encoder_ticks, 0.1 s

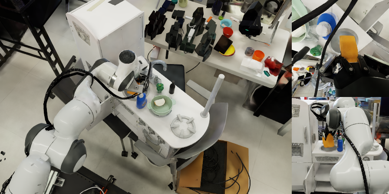R joints -2 52 5 -61 3 127 -21, 841 35 349, 27 12 -95, -35 94 2, 44. Camera 220 -415 1434, 45 27 -85, 51 -86 0
2023,2638,2105,1356,2079,3494,1806,44

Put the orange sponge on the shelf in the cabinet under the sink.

2023,2635,2105,1358,2081,3483,1813,3
